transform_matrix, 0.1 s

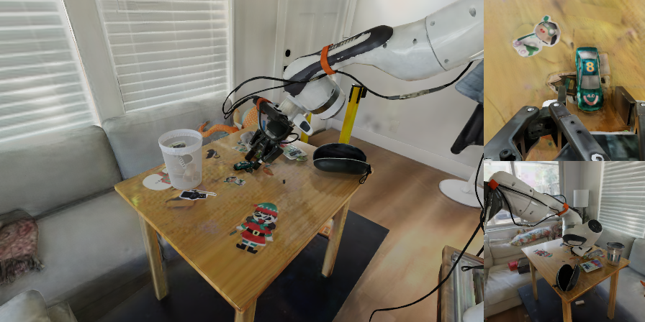R 696 5 14, 36 55 -75, 84 -54 1, 53. Camera 326 588 444, 49 -70 -53, -82 -58 0
matrix: 0.401 0.843 0.359 0.696 0.640 -0.538 0.549 0.005 0.656 0.010 -0.755 0.014; gripper: 0.053

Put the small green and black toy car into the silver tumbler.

matrix: 0.393 0.856 0.334 0.696 0.657 -0.516 0.549 0.003 0.643 0.004 -0.766 0.013; gripper: 0.013
